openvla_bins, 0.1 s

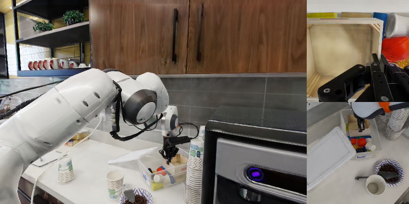R 92 360 904, 0 100 10, -88 4 -47, 5. Camera 548, 2 -99 -11

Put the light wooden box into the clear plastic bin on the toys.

128 128 128 128 128 128 99
